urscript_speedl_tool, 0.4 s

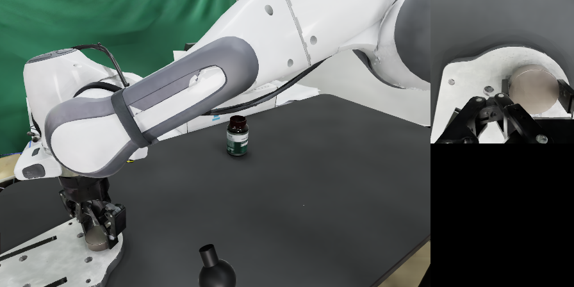R -222 436 406, 1 100 0, 89 -1 -46, 55. Camera 471, 0 49 87, 100 0 0

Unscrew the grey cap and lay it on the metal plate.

speedl(in_tool([0.000, -0.001, 0.009, 0.00, 0.00, 0.00]), a=5)
rq_move(213)
